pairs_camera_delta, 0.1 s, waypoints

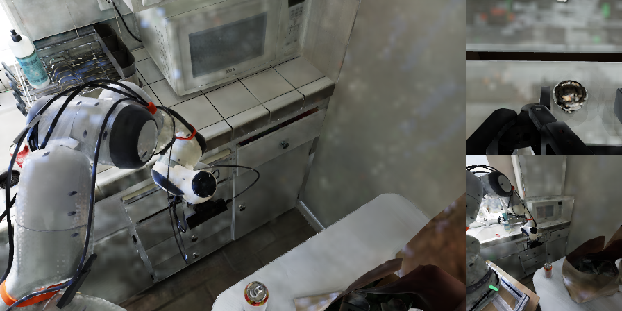R -171 137 1246, -29 19 94, -86 39 -34, 56. Camera 880, 0 -63 -78

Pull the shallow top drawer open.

position x=+3 y=+1 z=+21 rotation rx=+0.1 ry=+0.7 rz=-0.9 grip=-1
